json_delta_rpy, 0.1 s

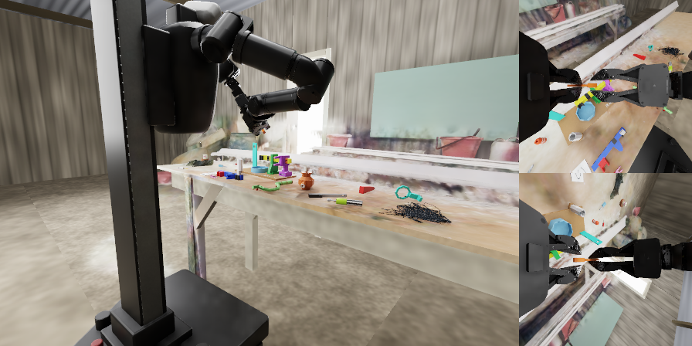R 454 -21 230, 87 44 -22, 48 -68 55, 27. L 478 9 246, 29 -47 -83, -49 68 -55, 5. Camera -577 -840 258, 76 62 -18, 63 -77 0

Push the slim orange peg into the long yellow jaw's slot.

{"right": {"position": {"x": -0.2, "y": -1.2, "z": -2.1}, "grip": 0.31}, "left": {"grip": 0.00}}
